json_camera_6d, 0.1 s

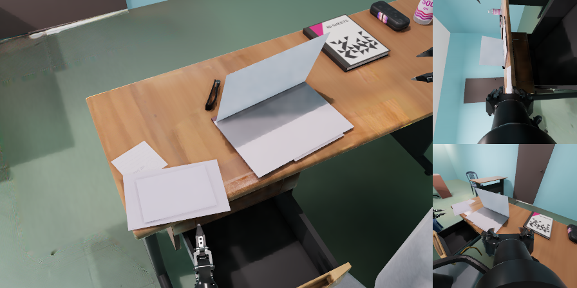R 491 -189 975, -74 8 67, 41 -73 54, 88. L -38 198 888, -13 -73 68, 0 68 73, 29. Camera 846, 0 -62 -79
{"right": {"position": [0.491, -0.189, 0.975], "rotation": [-0.537, -0.674, -0.506, 0.412, -0.734, 0.540], "gripper": 0.088}, "left": {"position": [-0.038, 0.198, 0.888], "rotation": [0.992, -0.093, 0.088, -0.001, 0.681, 0.732], "gripper": 0.029}}

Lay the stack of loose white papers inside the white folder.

{"right": {"position": [0.491, -0.189, 0.975], "rotation": [-0.537, -0.674, -0.506, 0.412, -0.734, 0.540], "gripper": 0.088}, "left": {"position": [-0.039, 0.203, 0.906], "rotation": [0.989, -0.116, 0.089, 0.000, 0.612, 0.791], "gripper": 0.030}}
